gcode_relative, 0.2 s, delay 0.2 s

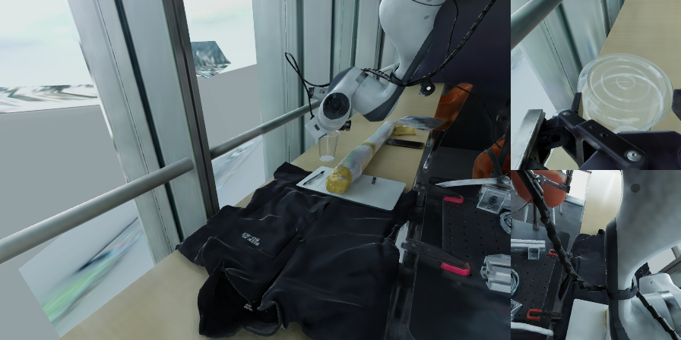R 700 -318 153, 37 -83 -42, -93 -34 -14, 86. Camera 328 621 443, 58 -70 -42, -79 -60 -8

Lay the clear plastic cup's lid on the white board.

G91 G1 X0.0 Y0.3 Z-0.3 A0.0 B0.0 C0.0 S76.3
